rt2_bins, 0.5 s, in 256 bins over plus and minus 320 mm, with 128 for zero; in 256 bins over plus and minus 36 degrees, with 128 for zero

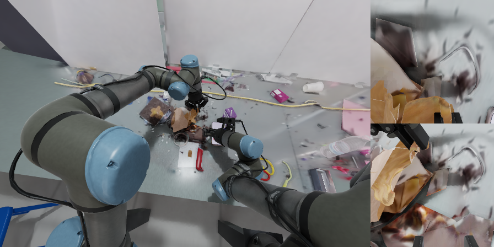R 509 -78 74, 55 44 -71, 28 -90 -34, 39. L 625 -15 91, -6 -21 -98, 19 -96 20, 10. Camera 150 0 764, 49 6 -87, 13 -99 0

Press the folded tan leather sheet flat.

0 133 137 126 127 134 126 215 128 133 135 78 129 128 255
